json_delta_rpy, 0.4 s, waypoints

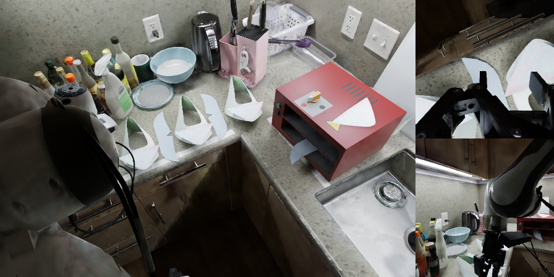R 414 299 129, -8 22 -97, -12 97 23, 54. Camera -11 -174 862, 60 13 -79, 8 -99 -10

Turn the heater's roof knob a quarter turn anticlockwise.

{"arm": {"position": {"x": 46.3, "y": -157.0, "z": 42.2}, "rotation": {"roll": -3.3, "pitch": 0.8, "yaw": -13.2}, "grip": 0.62}}
